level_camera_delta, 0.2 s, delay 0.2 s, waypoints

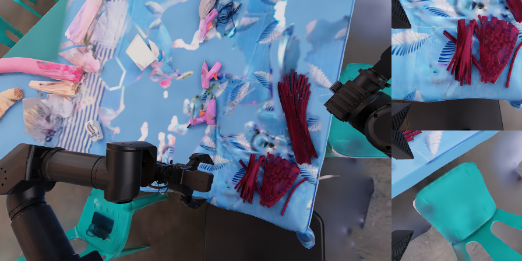R 152 737 186, 19 97 17, 65 1 -76, 106. L -284 747 -6, 17 98 -4, -23 0 -97, 108. Camera 865, -40 90 20, 91 41 0

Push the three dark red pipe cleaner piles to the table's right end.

done
